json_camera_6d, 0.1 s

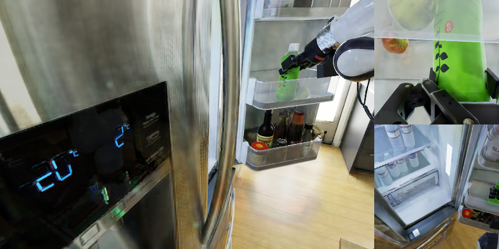R 381 -201 761, -22 23 95, -95 15 -26, 62. Camera 581, -3 -91 -42
{"arm": {"position": [0.381, -0.201, 0.761], "rotation": [0.199, 0.963, -0.183, -0.954, 0.148, -0.261], "gripper": 0.062}}

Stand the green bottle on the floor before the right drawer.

{"arm": {"position": [0.382, -0.198, 0.761], "rotation": [0.200, 0.962, -0.184, -0.954, 0.148, -0.261], "gripper": 0.022}}
